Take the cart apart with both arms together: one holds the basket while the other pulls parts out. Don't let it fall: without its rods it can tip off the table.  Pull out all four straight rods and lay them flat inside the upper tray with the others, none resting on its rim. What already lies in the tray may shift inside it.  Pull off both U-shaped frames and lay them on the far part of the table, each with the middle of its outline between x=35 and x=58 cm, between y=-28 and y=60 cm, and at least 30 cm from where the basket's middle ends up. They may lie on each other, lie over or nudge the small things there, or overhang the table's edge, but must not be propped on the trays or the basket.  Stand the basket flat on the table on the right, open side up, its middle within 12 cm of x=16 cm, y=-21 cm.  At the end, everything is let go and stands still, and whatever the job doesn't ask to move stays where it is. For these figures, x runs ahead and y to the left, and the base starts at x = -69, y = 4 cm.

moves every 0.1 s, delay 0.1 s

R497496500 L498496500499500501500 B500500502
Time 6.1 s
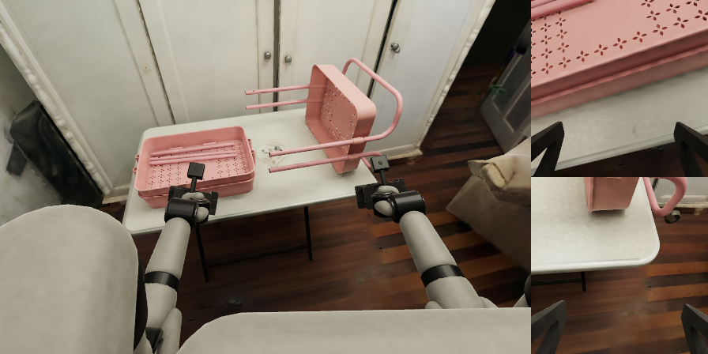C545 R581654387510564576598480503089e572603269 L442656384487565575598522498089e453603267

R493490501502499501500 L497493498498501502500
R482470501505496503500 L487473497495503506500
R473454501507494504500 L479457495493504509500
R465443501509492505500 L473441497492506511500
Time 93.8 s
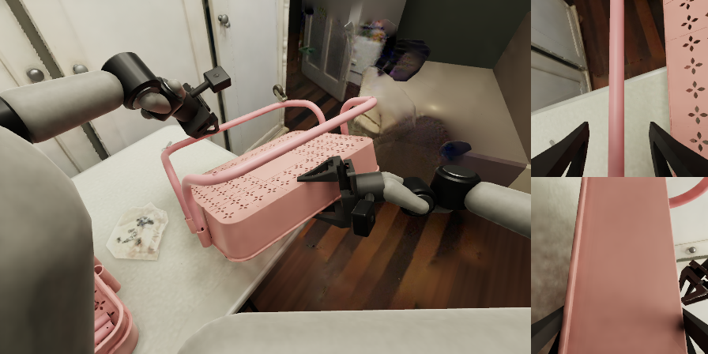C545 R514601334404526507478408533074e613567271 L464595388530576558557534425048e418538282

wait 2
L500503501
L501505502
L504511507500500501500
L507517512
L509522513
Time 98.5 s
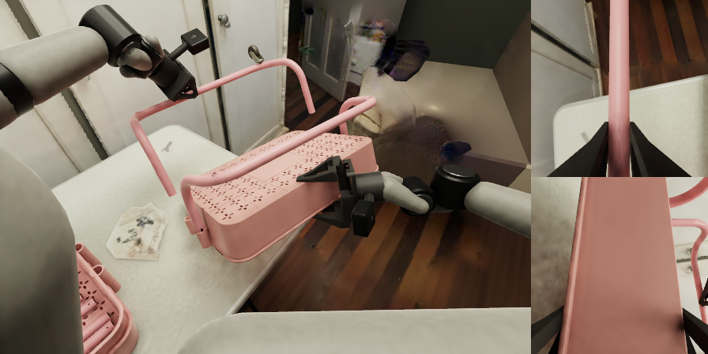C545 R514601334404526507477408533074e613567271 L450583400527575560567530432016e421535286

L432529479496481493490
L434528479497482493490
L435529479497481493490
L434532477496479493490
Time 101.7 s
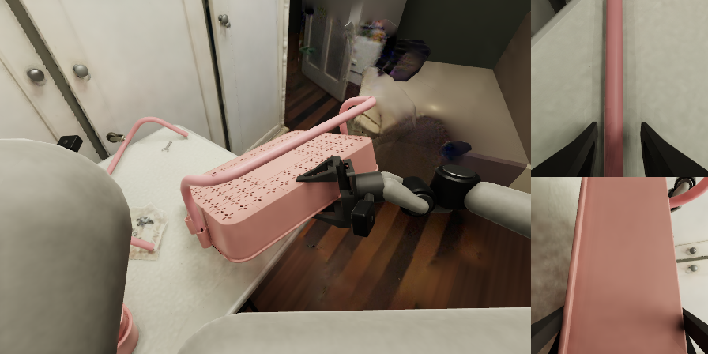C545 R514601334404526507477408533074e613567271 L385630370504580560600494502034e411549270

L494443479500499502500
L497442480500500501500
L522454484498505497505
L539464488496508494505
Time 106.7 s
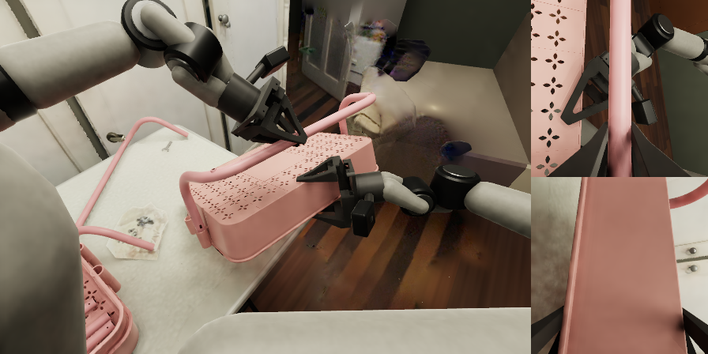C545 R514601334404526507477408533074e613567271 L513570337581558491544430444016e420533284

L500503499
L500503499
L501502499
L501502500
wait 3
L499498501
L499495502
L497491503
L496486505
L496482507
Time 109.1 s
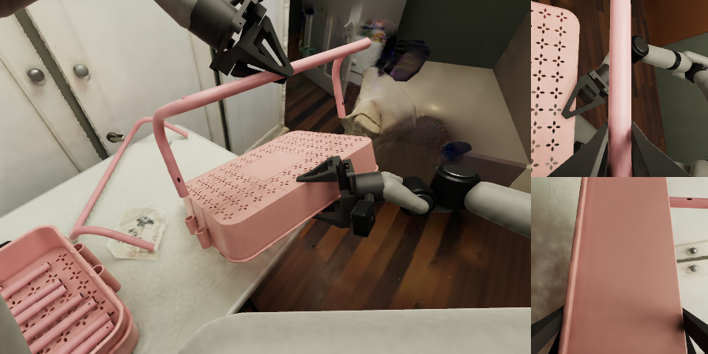C545 R514601334404527507477408533074e613567271 L507547345581558490544429445016e426520286

L500498500
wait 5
R501497501498501500490 L497503502501499501490
R501494502497502500490 L493506504502499502490
R504478508490506498490 L478516512506498506490
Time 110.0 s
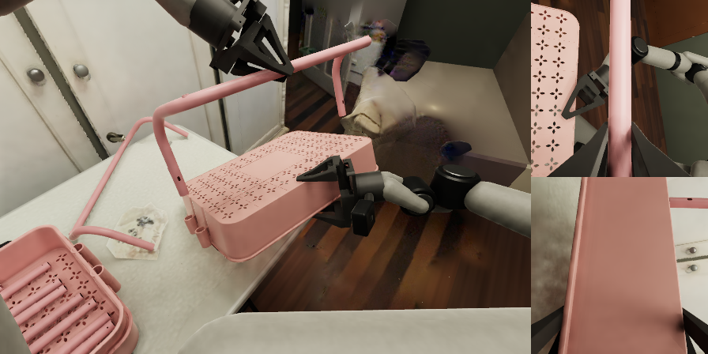C545 R514600335404526507477409534074e614565271 L506546345580559491545430444016e425520286

R506465511483508497490 L464526519509497509490
R509455514479510495490 L453537523509496511490e486513491
R509452515478512496490 L450541524509496512490e486511489
R507448513478512496490 L449539525511496513490
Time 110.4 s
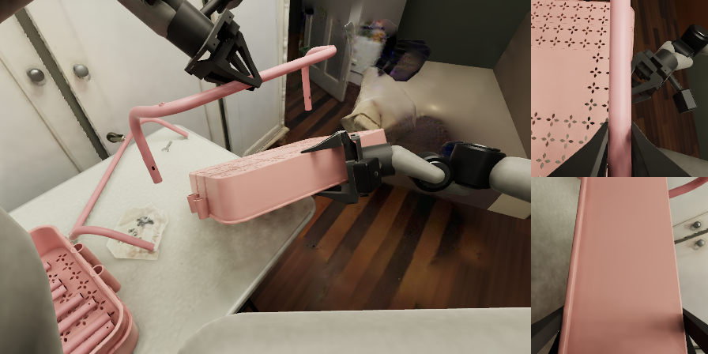C545 R516587340406533512480422559074e617551271 L492556354572569503556446437016e422524284

R506446513479511497490 L451536526512496512490
R505443514480511497490 L451538525511496512490
R505444514479511497490 L450538525511495512490
R507449514479511496490 L451540519512496513490
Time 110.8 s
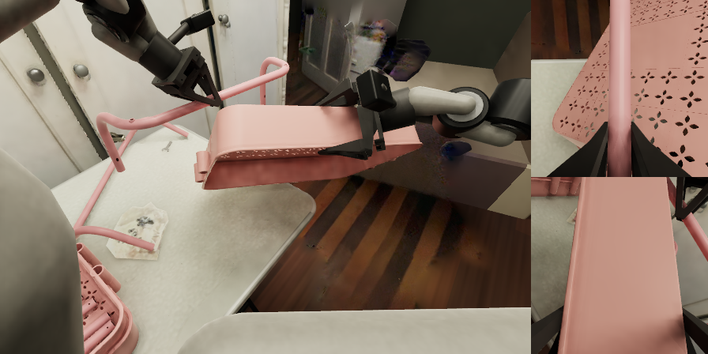C545 R519568346411543515490448585074e617534269 L472569365558579521567469433016e417528279

R508453514480511497490 L452544514511496513490
R511464516479512497490 L453549505511496513490
R512473518479512497490 L452553499512495514490
R511477517479511498490 L453556492511495514490
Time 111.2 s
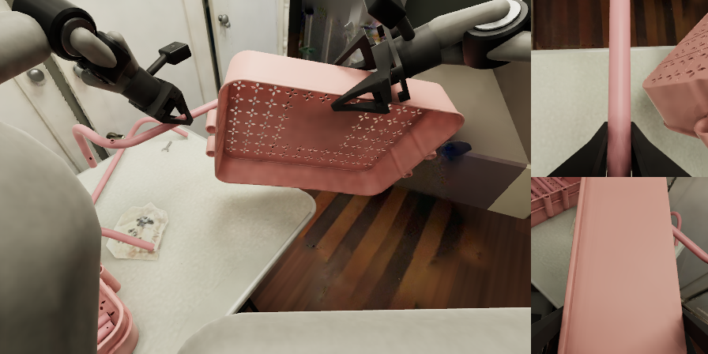C545 R523555351416552515502475597074e616524269 L457582371544582536573490432016e413530273

R509476516479510499490 L453555493511495514490
R510475517479510498490 L453554493511495513490
R509475517479511498490 L455554492512495513490
R507477516479511499490 L456552492511495513490
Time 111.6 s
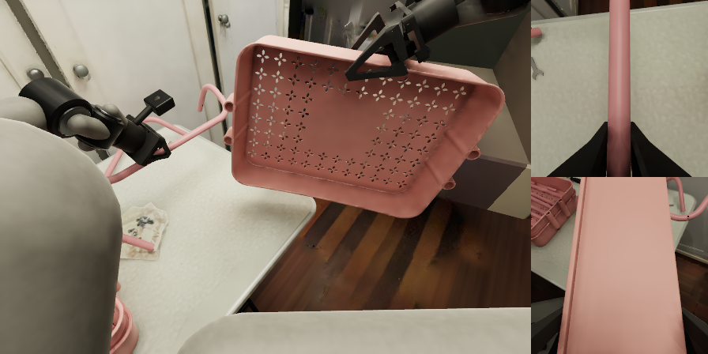C545 R530549358421561511519507598074e612522275 L440602369527581553577516438016e410532265

R505479514479510500490 L458551492510496513490
R501497511481511506490 L467546493507497509490
R498514510484512510490 L477540494504497506490
R495536507484513515490 L491532497502499503490
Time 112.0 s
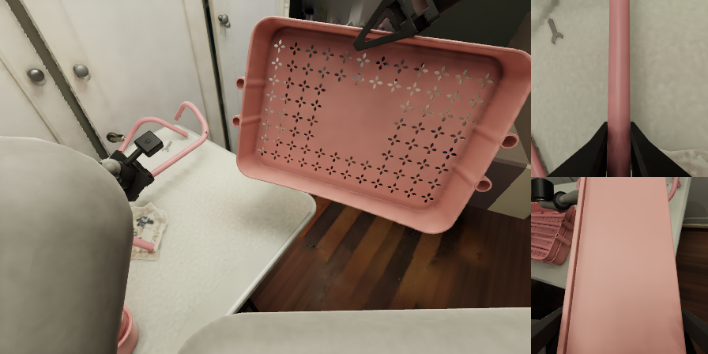C545 R534544364422562506537538585074e605521285 L423622367510575566575538446016e408540263

R496550507483515517490 L500530499
R496553506484515519490 L503526500504500505490
R499552506484516518490 L500523500508499510490
R498551506485516518490 L502517499506500508490
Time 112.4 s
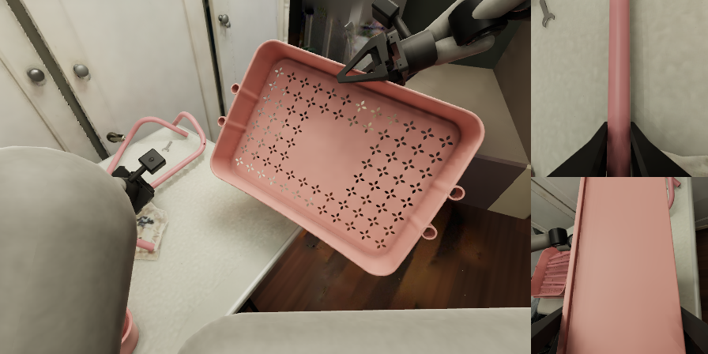C545 R532563367411545511541564565074e608533286 L421631367504572570573546449016e409546264

R496549505485516519490 L502512498503500504490
R496549505485516519490 L500506498501500502520
R496550505485515518490 L499502500501500501520
R496550506485515518490 L499502500501500501518e499506497
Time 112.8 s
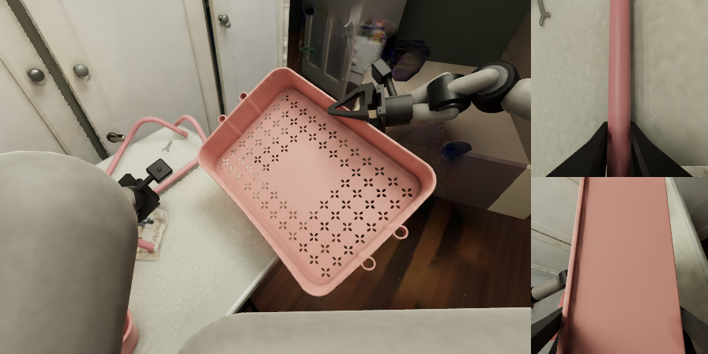C545 R531583370407527524535584541074e610545284 L422634367500569573570552451024e409550265

R496550507485516519490 L501505497e499507497
R493549506485516520490 L501507494
R492549506485516520490e491549494 L498508493
R492546505486514518490e488549494 L497503498
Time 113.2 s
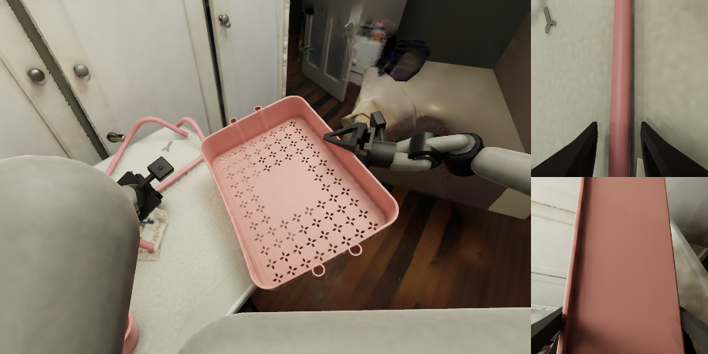C545 R531604373410513542521596516074e608560282 L423634368501567574570553451034e409551265

R493542505487514518490 L497503498
R494526503492509513490 L497503498
R495510504496505508490 L497503498
R496496505500502505490 L497503498
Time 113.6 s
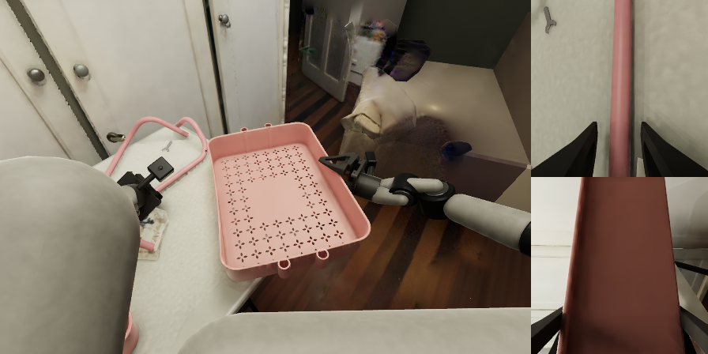C545 R530620373416506554507600498074e605573280 L423634368501567574570553451035e409551264

R496493505501501504490e497508499 L498503498
R497494503501501503490e498507498 L498503498
R496495501 L498503498
R494496498 L498502499
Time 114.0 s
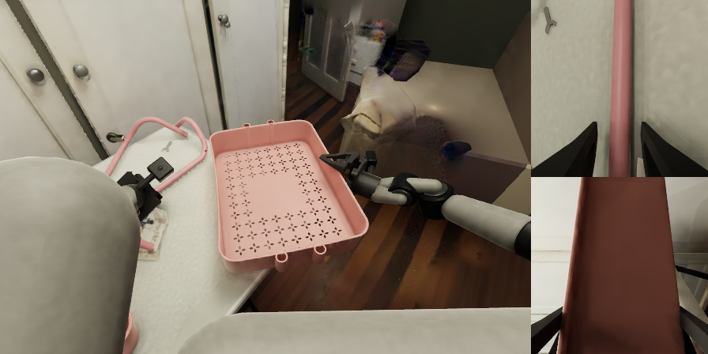C545 R531620375417504556504600498074e604575280 L423634368501567574570553451035e409551264

R496496499 L498503499
R496496500 L498503499
R497496501 L498503499
R499498501 L498503499
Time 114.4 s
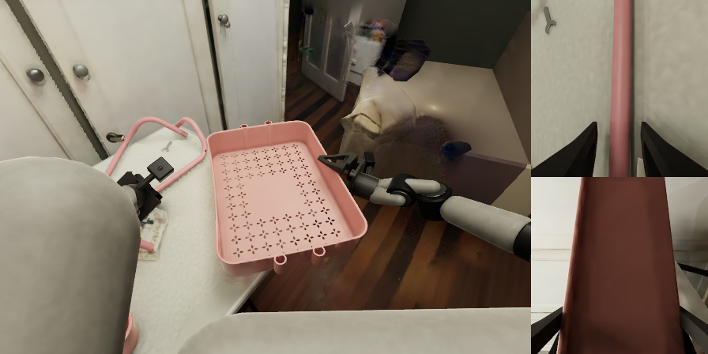C545 R529620374417504555503600498074e604576280 L423634368501567574570553451035e409551264

L498503499
L498502499
L498503499
L498503499
L498503498
L498503498
L498503499
R499501500 L498500497
R499502500 L498498496
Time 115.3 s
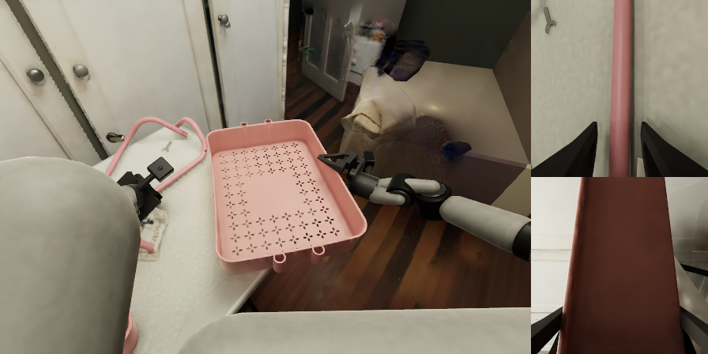C545 R529619374417503555502600498074e604576280 L422634368500567574569553451035e409551264

R499507499 L499489491
R500512499499499499490 L503479488
R500518499499499497490 L503469487
R499520498499499497490e493516497 L501462489
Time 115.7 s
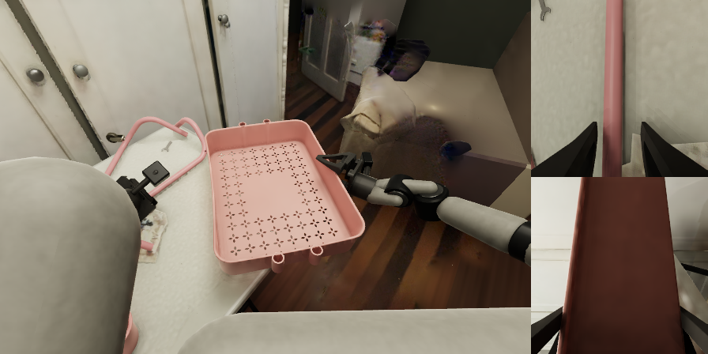C545 R529621374416503555502600498074e603577280 L421632361500570571569551450035e408545262

R499519498e493517496 L502462491503500499500
R497520496498499498490 L504465492
R497517495498499498490 L504474497503501499500
R499510497 L504482501503501499500
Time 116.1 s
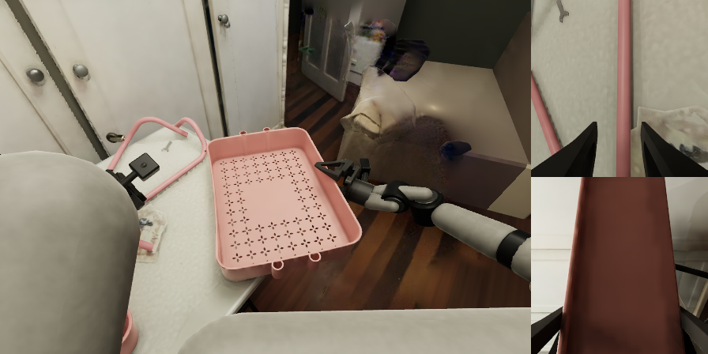C545 R528626374416504555504600498074e600581279 L421621355499571571569552450035e408533257

R501507499499499498517 L506490503503501498500
R501507498499499498517 L508492504503501498500
R501505498500499498516 L508493506503500498500
R502506499 L507493506503500498500
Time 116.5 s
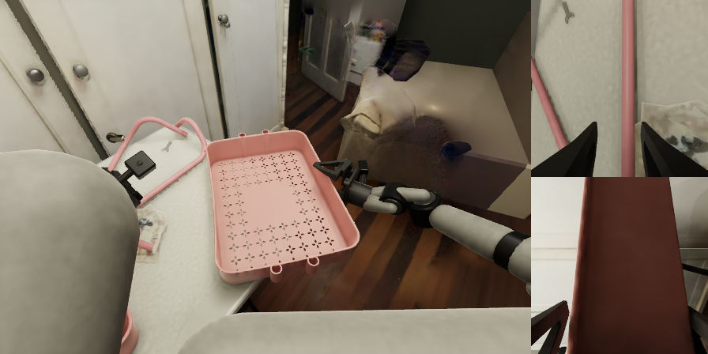C545 R527627374416504554503600497088e600582279 L420619354499570571569552450035e408531256

R504507499499500497500 L508493506502501498500
R503507499499500497500 L508494506
R503506499 L506495505
R502506499 L504498503
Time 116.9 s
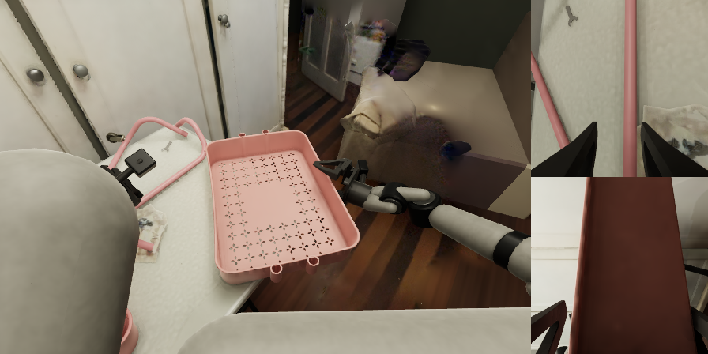C545 R527626374416504554503600498089e600582280 L420618355499570572569552450035e408530256

R502505499 L504499502
R502504500 L503499501
R501502500 L502500501
hold
